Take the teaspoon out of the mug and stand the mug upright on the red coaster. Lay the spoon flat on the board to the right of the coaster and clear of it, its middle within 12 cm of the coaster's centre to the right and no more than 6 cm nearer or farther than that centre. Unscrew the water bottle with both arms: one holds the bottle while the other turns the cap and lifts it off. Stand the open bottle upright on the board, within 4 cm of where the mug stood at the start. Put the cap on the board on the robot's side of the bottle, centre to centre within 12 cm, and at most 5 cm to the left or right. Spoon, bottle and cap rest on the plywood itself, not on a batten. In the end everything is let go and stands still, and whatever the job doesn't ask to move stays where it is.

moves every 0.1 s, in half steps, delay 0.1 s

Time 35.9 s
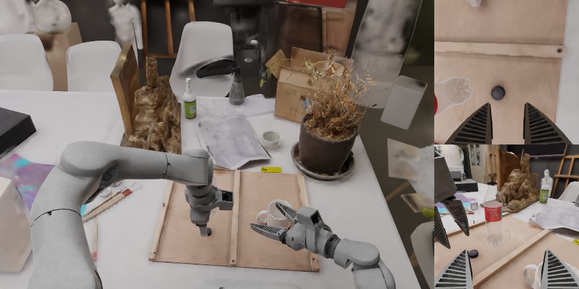C540 R539731437436533569573498569110e583701293 L492749438502598522500522402049e442613377

hold
hold
hold
hold
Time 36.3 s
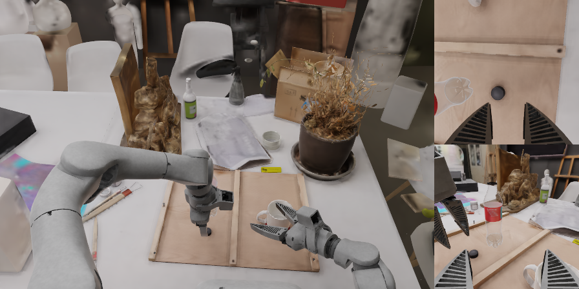C540 R539731437436533569573498569110e583701293 L492749438502598522500522402049e442613377

done
